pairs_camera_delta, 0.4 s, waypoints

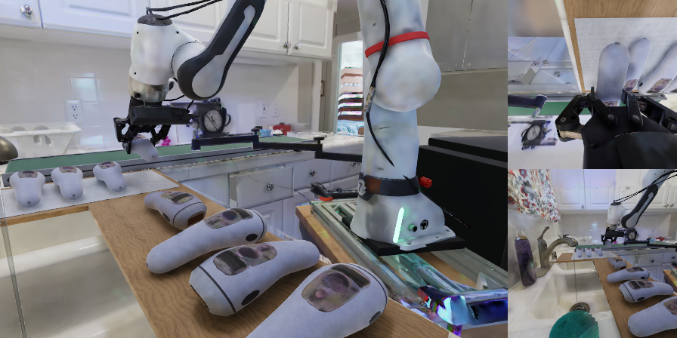R -313 -55 826, -32 75 58, -81 11 -58, 60. Camera 237, 0 -97 -22

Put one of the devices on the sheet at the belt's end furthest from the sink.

position x=+32 y=-73 z=-41 rotation rx=+0.4 ry=-0.1 rz=-1.6 grip=-40
